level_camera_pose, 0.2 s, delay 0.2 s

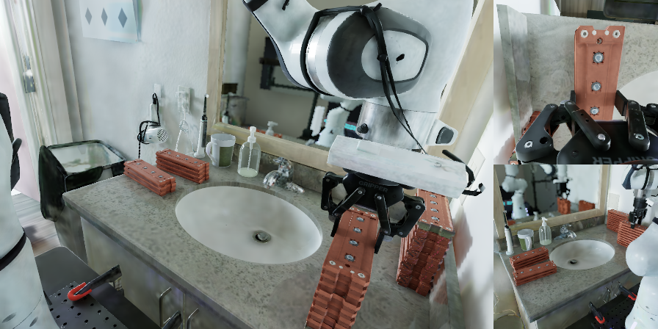R 205 253 345, 0 100 0, -87 0 49, 61. Camera 401, 4 38 92, 99 -11 0
R551563336500600500413500549061

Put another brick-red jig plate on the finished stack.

R551563336500600500413500549021
